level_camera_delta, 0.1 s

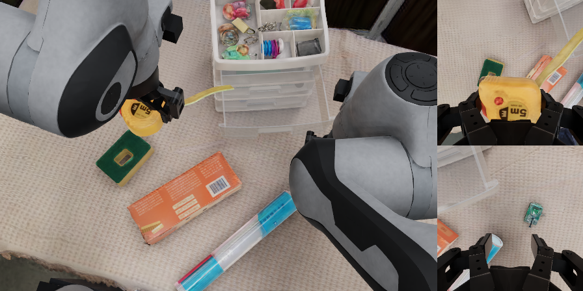R 207 686 212, 1 100 4, 97 0 -24, 53. L -118 574 268, -2 100 3, 94 3 -35, 69. Camera 843, 0 94 33, 100 0 0

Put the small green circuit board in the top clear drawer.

R532510498497519501507 L555500509497491498460
